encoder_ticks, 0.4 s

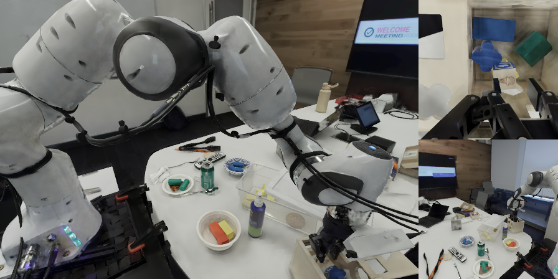R joints -34 57 2 -85 -3 142 -102, 590 -373 102, 0 0 -100, -94 34 0, 37. Camera 136 -516 652, 45 77 -46, 86 -51 -2
1660,2700,2067,1081,2019,3661,884,37

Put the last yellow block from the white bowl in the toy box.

1660,2657,2068,1043,2019,3654,888,36
